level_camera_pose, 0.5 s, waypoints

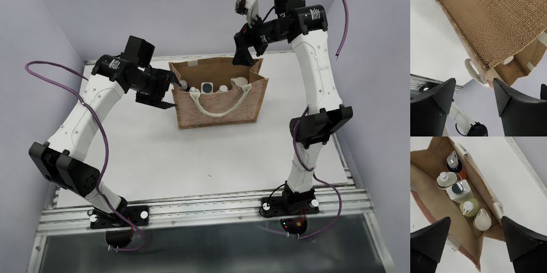R 111 528 582, -71 59 38, 47 -1 88, 83. L -105 600 467, 31 86 41, 26 -49 83, 58. Camera 866, 0 89 46, 100 1 0
R528632396429559538547499588083 L474650367531586541526451583058

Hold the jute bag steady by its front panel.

R526632392423559526533501594082 L478647366540582542518448583058
